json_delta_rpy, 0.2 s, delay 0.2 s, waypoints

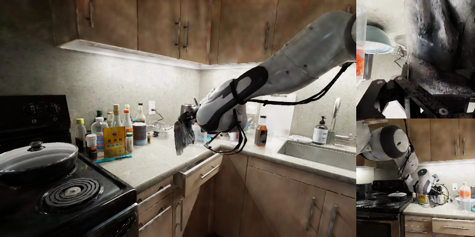R 873 -154 227, 85 -13 -51, 15 99 1, 79. Camera 262 419 396, 76 -63 -18, -63 -77 3

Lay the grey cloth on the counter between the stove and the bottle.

{"arm": {"position": {"x": 52.1, "y": 47.8, "z": -10.0}, "rotation": {"roll": -0.4, "pitch": -2.8, "yaw": 1.9}, "grip": 0.45}}
